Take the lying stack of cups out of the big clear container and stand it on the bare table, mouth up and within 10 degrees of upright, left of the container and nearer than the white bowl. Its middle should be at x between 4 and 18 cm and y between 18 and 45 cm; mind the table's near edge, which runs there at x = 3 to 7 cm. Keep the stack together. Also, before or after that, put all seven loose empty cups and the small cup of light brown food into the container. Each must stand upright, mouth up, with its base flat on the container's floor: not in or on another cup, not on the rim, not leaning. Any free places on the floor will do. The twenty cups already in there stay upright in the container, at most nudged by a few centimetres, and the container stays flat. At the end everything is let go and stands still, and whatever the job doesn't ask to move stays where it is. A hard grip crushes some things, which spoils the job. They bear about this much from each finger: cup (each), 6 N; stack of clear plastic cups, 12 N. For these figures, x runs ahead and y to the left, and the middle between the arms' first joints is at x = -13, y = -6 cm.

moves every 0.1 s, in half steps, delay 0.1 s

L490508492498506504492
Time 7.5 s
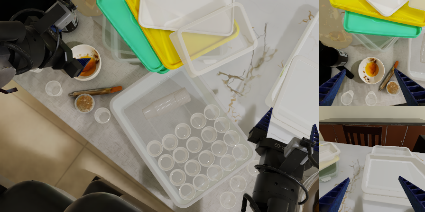C580 R580698279537526589592499462104e533689156 L451700325539583540568502427103e388678263

L481518483495510508492
L463530473491514512484e448462487
L455536464489520516484e434448483
L444548457486524520484
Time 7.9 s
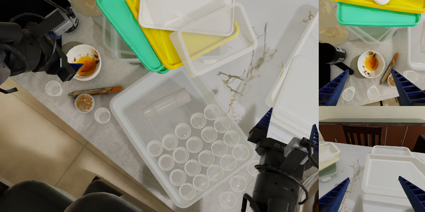C580 R580698279537526589592499462104e533689156 L446704321538587532561503421087e383674261

L441554451484528521484
L438556451484528521484e452448482
L440556450484526521484e450440486
L449560458488520519490
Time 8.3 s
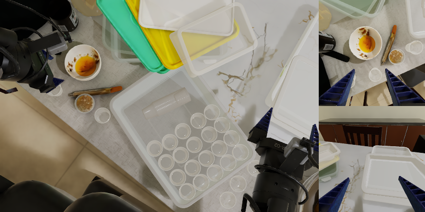C580 R580698279537526589592499462104e533689156 L434715311530594516542502409063e374666257

L464560468491516512500
L480550482494508506500
L490542492497502502500e495496496
L498522497e497492502
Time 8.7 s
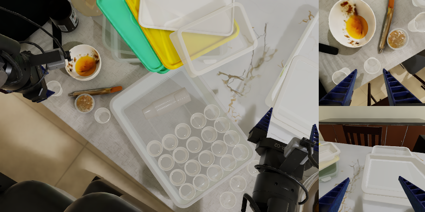C580 R580698279537526589592499462104e533689156 L428726306524597509533500406056e371663254

L495508496
hold
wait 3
L498516497
L499530494
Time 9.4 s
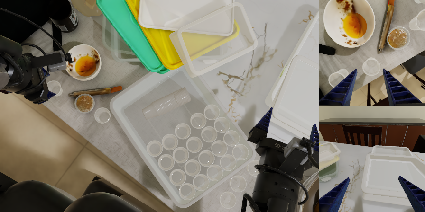C580 R580698279537526589592499462104e533689156 L428728306523597509533500406056e370662254

L499534491498500501495
L501530495498500501495
L503526498500498500495
L503522501
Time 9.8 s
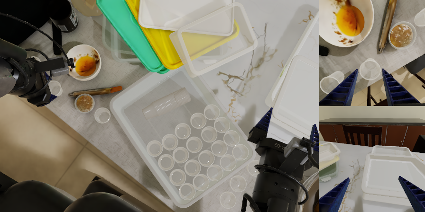C580 R580698279537526589592499462104e533689156 L427734305522597508533500406051e371664252

L502512499499500498495
L502504499499500498495
L503500501500500500495
L503500501500500500495
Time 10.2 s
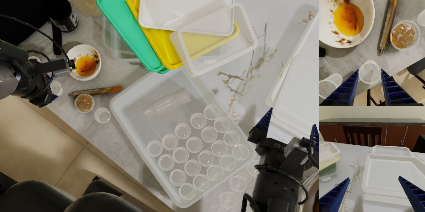C580 R580698279537526589592499462104e533689156 L427736305523597508533500406046e371665252

L503500501500500500495
L503498501500500500495
hold
hold
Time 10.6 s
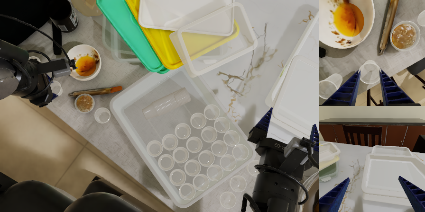C580 R580698279537526589592499462104e533689156 L428737305522597508533500406040e371665252

hold
L500484500
L500468500
L499440503
L499420503
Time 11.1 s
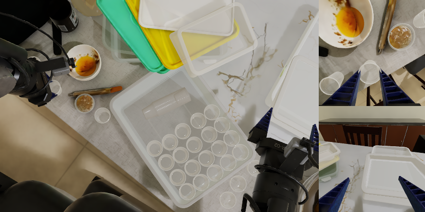C580 R580698279537526589592499462104e533689156 L428733305523597508533500406040e371664252

L499418505
L499426505
L500458504e487468513
L500486504e491478505
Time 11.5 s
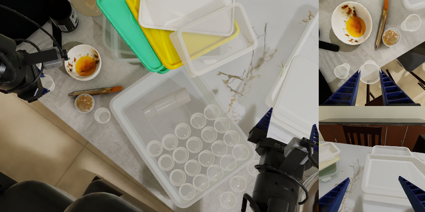C580 R580698279537526589592499462104e533689156 L428717305523597508533500406040e369658256

L496500498
hold
hold
hold
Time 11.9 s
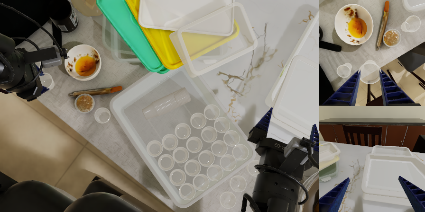C580 R580698279537526589592499462104e533689156 L428716305522597508533500406040e368656258

hold
L519498500
L537498499
L563498497
L581500496e527490570
L604498492e546492589
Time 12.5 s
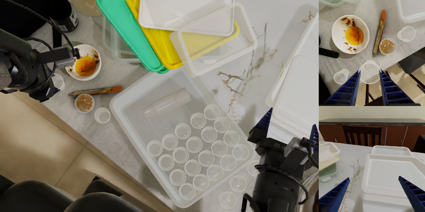C580 R580698279537526589592499462104e533689156 L437716304522597508534500406040e372658265

L618498483
L624498473
L626498465
L615496448e602518565
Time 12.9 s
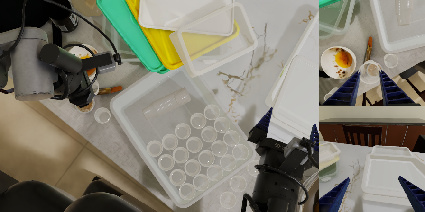C580 R580698279537526589592499462104e533689156 L461716300522597508535500406040e387661282

L608498436e603510555
L588498429502506499500
L572498425
L556508434e573508517
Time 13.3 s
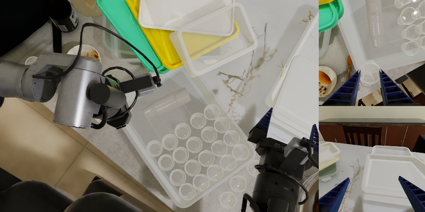C580 R580698279537526589592499462104e533689156 L481716287523597508534500406040e408666291

L551514444e562496519
L532526467
L516536484
L503524493e501492506
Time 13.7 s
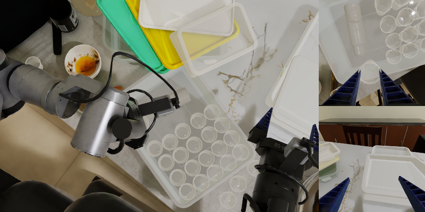C580 R580698279537526589592499462104e533689156 L490719277523597509533500405040e419668293

L500510496e501486509
L500500504
hold
hold
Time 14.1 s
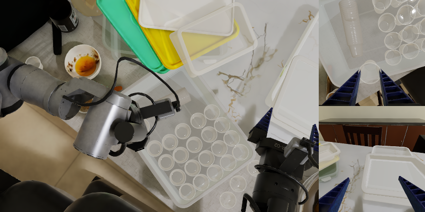C580 R580698279537526589592499462104e533689156 L490722276523597508532500405040e419667294

L499516503
L499532503
L496546500e489494502
L496554498e490494503
L497546502
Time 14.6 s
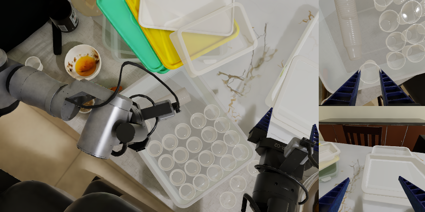C580 R580698279537526589592499462104e533689156 L491729276524597508532500405040e417667293

L496536500
L497524499
L498514497
L501506497498500501510
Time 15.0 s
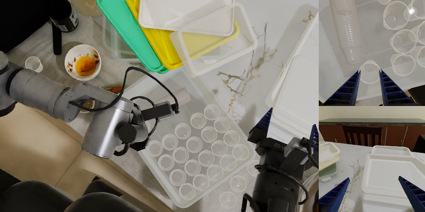C580 R580698279537526589592499462104e533689156 L490734277523597509533501405040e416668293

L499504498498500501510
L502502499500500500506
hold
hold
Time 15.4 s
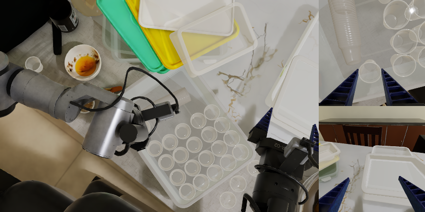C580 R580698279537526589592499462104e533689156 L490735277523597508533500406049e416668293

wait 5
L497484499
L498468501
L513446513506500499506
L520436523509498499506
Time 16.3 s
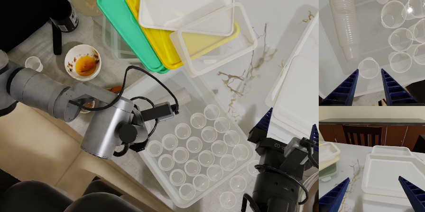C580 R580698279537526589592499462104e533689156 L490732277521597508533501406050e418667294

L543450544518492499500e560464530
L559468567529488502500e579462527
L555492565530490503500
L546508554524492502500
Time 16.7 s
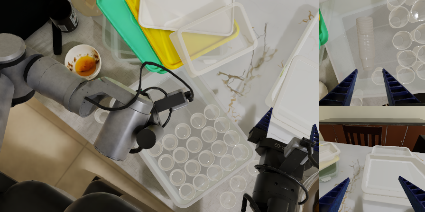C580 R580698279537526589592499462104e533689156 L499723287520595524539515409054e429661298

L525520534514494503500e536482506
L514524520507496503500e523480507
L504514511
L502504503
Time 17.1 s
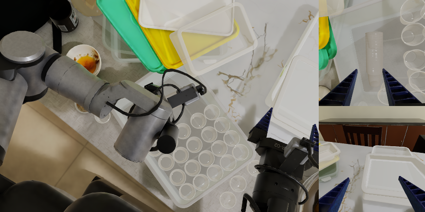C580 R580698279537526589592499462104e533689156 L504727293517593533542524412054e437659299

L503498501
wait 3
L507516503
L512534505
L504548502
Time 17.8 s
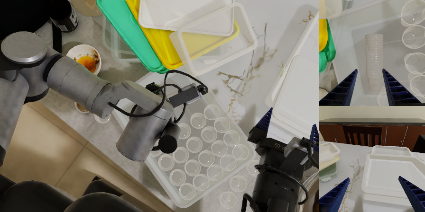C580 R580698279537526589592499462104e533689156 L505729294517592534542524413054e437660298

L498552501
L496540498e501504497
L496528498e503498501
L499512503500500500495
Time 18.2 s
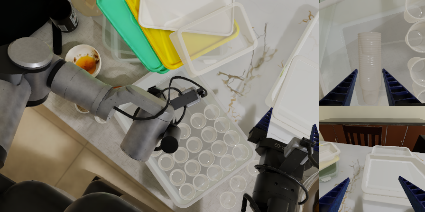C580 R580698279537526589592499462104e533689156 L505738294517593534542524413054e438662297

L499504503500500500495
L498500501500500500494
L498500501500500500494
L498500501500500500494
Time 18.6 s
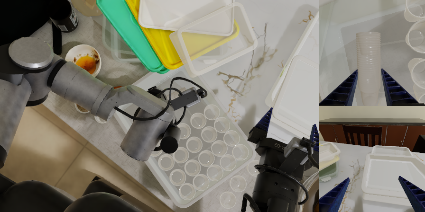C580 R580698279537526589592499462104e533689156 L506739294517593534542524412048e438662297

L498500501500500500494
L500500500500500500494
L500500500500500500495
L500500500500500500495
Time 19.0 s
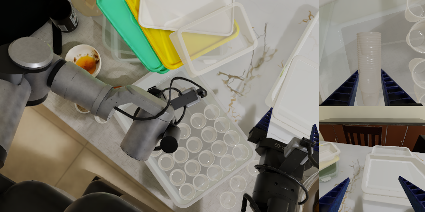C580 R580698279537526589592499462104e533689156 L505739294517593534542524412044e438662297

L500488500500500500507
L500476500
L503452501
L503436501
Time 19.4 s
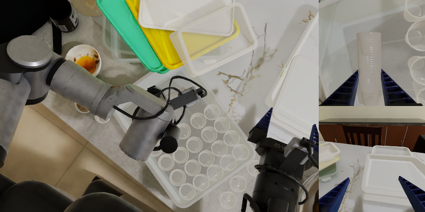C580 R580698279537526589592499462104e533689156 L505736293517593533542524412044e438661298

L505422501
L505416501
L507422503e513440522
L507432503e513436522
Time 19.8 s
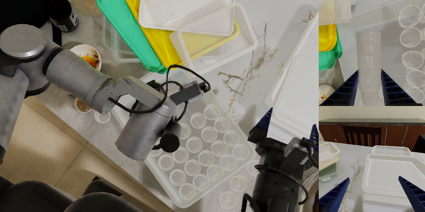C580 R580698279537526589592499462104e533689156 L505721293516593533542524412044e439654301

L505462504
L503488501
hold
hold
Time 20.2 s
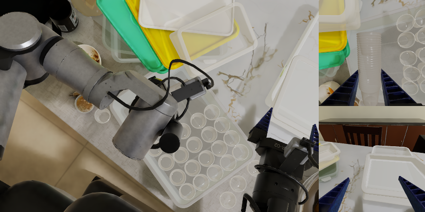C580 R580698279537526589592499462104e533689156 L505714294517593534542524412044e439647303

L485500509500502493500
L468498517502504485500
L445502521505506476500
L433502524505508469500e349478497
L410504525508506463500e309466469
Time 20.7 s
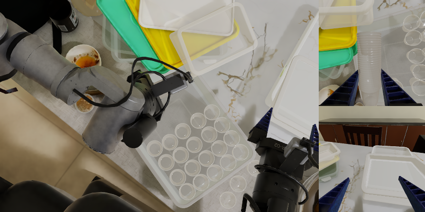C580 R580698279537526589592499462104e533689156 L498713299532588536542521412044e421645303

L399506525512504458500
L392514513513502460500
L393518508514500461500
L395520504516496460500e399456409
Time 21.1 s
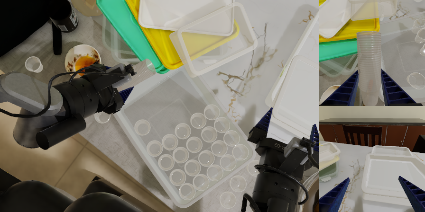C580 R580698279537526589592499462104e533689156 L481712306558568545547517413044e385636292

L386522505521494457500e421478414
L381522499525492452500e436506419
L373526489529490448500e445536419
L367528476532488444500e454566415
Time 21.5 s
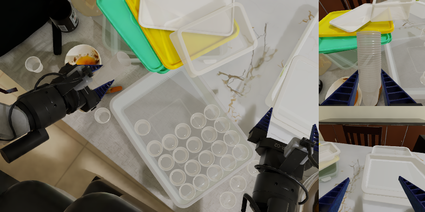C580 R580698279537526589592499462104e533689156 L467713311568546557557516419044e373634280

L369528464534488440500e465594409
L373528450534486440500e479616406
L382530447535484445500e497626404
L401532459528482458500e514618415
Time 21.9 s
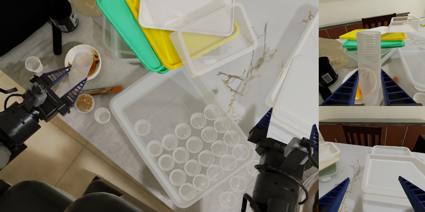C580 R580698279537526589592499462104e533689156 L448715310570506571570510430044e369649268

L424526482522480471500
L445514493521482476500
L455512492517484481500
L466508494512488486500
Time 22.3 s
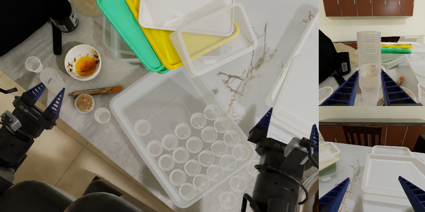C580 R580698279537526589592499462104e533689156 L433718305558478578580502440043e374668254

L476506495510492489500
L488504500507496496500
Le502506485
Le497500488
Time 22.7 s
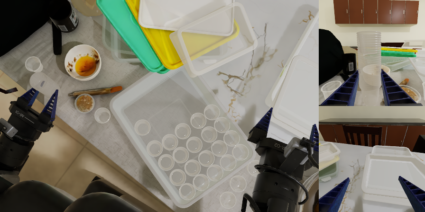C580 R580698279537526589592499462104e533689156 L429719305553470579583500444043e379675249

L496502500
hold
hold
hold
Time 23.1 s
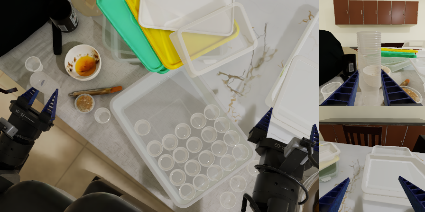C580 R580698279537526589592499462104e533689156 L429719305553470579583500444043e379675248

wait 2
L500512500
L500524500
L501524502
L501522502
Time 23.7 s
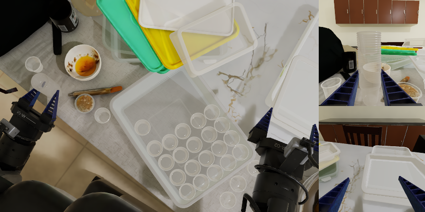C580 R580698279537526589592499462104e533689156 L429723305553470580583500445043e381677247

L501518502e515516482
L503514501e511512479
L494510501
L497506502
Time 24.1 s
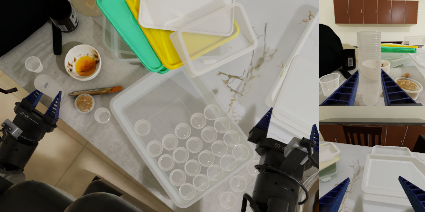C580 R580698279537526589592499462104e533689156 L430726305553469579583500444043e384681244

L498504501500500500525
L500504500498500501525
L501500502500500500514
hold
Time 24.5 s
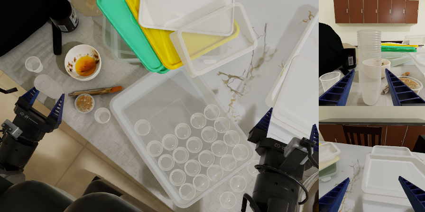C580 R580698279537526589592499462104e533689156 L429727305553470579583500444066e385681244

hold
hold
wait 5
R496504493495494499492 L500480500495502503500
R489508486488488500492 L500460500490502506500
